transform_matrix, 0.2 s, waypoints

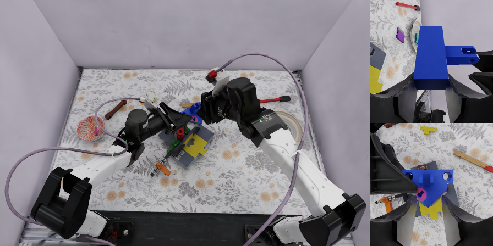R 373 -41 276, 59 61 -53, 62 -76 -19, 36. L 370 17 212, 62 -77 -18, -7 -27 96, 36. Camera -5 10 909, 46 2 -89, 2 -100 0
right matrix: 0.518 0.621 0.589 0.373 0.219 -0.761 0.610 -0.041 0.827 -0.188 -0.530 0.276; gripper: 0.036
left matrix: 0.784 -0.068 0.618 0.370 0.581 -0.274 -0.767 0.017 0.221 0.959 -0.175 0.212; gripper: 0.036

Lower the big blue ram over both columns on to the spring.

right matrix: 0.513 0.630 0.583 0.372 0.227 -0.755 0.615 -0.041 0.828 -0.184 -0.530 0.277; gripper: 0.035
left matrix: 0.783 -0.060 0.619 0.371 0.580 -0.290 -0.761 0.016 0.225 0.955 -0.192 0.209; gripper: 0.000
